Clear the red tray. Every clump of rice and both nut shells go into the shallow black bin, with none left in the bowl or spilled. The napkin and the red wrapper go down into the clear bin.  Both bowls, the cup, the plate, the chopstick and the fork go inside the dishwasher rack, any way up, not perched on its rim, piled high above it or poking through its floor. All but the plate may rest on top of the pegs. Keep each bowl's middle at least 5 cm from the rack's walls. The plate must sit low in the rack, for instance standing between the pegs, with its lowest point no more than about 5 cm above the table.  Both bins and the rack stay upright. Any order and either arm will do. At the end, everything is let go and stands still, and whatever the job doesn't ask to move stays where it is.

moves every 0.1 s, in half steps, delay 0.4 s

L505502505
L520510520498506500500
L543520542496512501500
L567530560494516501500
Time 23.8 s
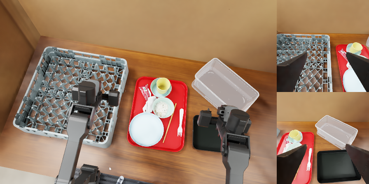C567 R585713321514565575598500482086 L461709347512561579599500484086

L592546571492520502500
L611558575493524504500
L625574574493526504500
L640588567493526504500
L648600556493526504500
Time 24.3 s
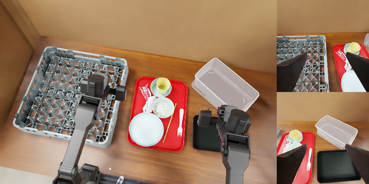C567 R585713321514565575598500482086 L471714356518563575597500477086

L645608540493526504500
L638610525493526504500
L625602511493522504500
L606590501495518505500
L578570494496514503500
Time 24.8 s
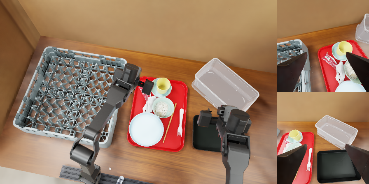C567 R585713321514565575598500482086 L505736372531569565590501456086

L546542497498510500500
L518516500
L504502501
hold
hold
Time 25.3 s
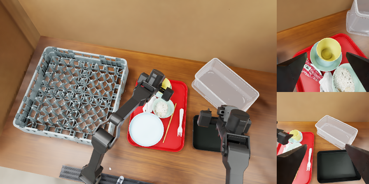C567 R585713321514565575598500482086 L530759373539574555581501442086

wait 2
L507510503
L509522506
L511524506
L508524509
L510522510
L508524511
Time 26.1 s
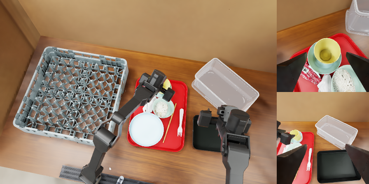C567 R585713321514565575598500482086 L532761374540574555581501441086

L508524511
L509526513
L508520511
L506518509
L506514507
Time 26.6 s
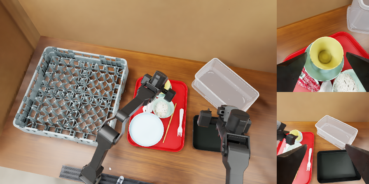C567 R585713321514565575598500482086 L534767376540574554580501440086

L503510505500500500469
L501504504500500500469
L500500502502500500483
L502502500500500500486
L498478500500500502486
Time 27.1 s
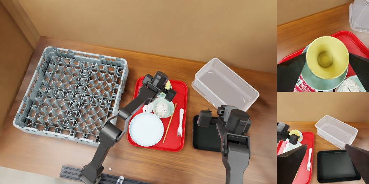C567 R585713321514565575598500482086 L536772378540574554580501440080

L500452500500500500486
L496436501
L495428503
L482422512500496500490
L471414520500492500490
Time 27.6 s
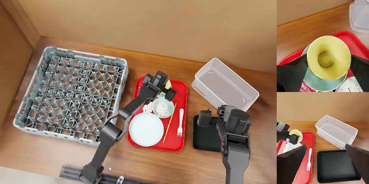C567 R585713321514565575598500482086 L536770378540574554580501440070

L460410526500490500490
L457408527500490500490
L462422526500492500490
L471438520500492500490
L486470511
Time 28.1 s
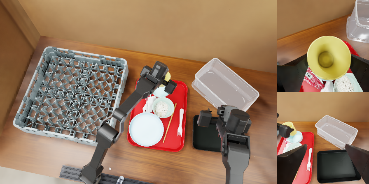C567 R585713321514565575598500482086 L532751381538574556582501443070

L495492503
hold
hold
hold
hold
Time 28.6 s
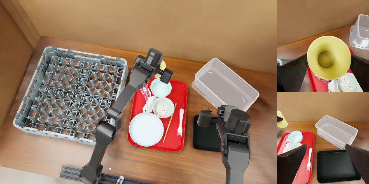C567 R585713321514565575598500482086 L525736386535574558585501448070

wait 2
L484500511502496500490
L441504539502486500490
L374512573500472500490
L311512594498458500490
L263518597498448498490
L228518586500442498490
L206520562500438498490
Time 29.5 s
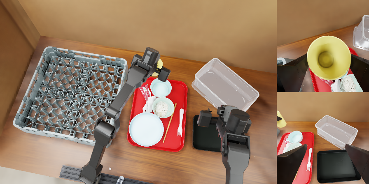C567 R585713321514565575598500482086 L518737391531574560588501453070

L207518533500440498490
L223518505500444498490
L260516486500452498490
L318510476500464498490
L392508481500478500490
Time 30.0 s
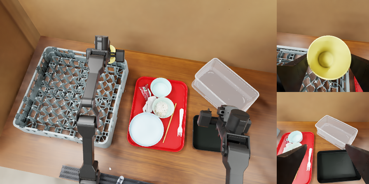C567 R585713321514565575598500482086 L454741411501574567600500499070

L460502494502492500490
hold
hold
hold
hold
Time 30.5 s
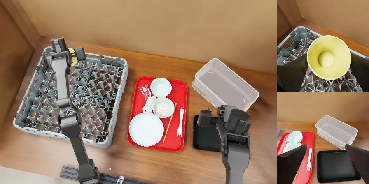C567 R585713321514565575598500482086 L407744407480574564595499531069

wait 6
L502514500498504502490
L500526500498508502490
L500532500498512500490
L500520500498508500490
L498518500
L498524500500502502490
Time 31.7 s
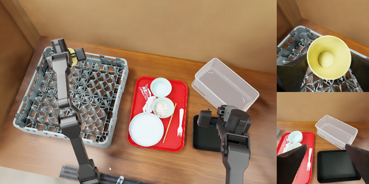C567 R585713321514565575598500482086 L408746408480574564595499530069

L500530500
L500526500
L500518502
L500508502500500500517
L500504500498500500517
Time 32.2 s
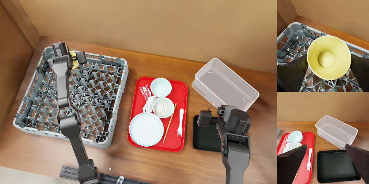C567 R585713321514565575598500482086 L408752407484575565597500525069

L500500500500500500513
hold
L503480495
L502456489
L505430485
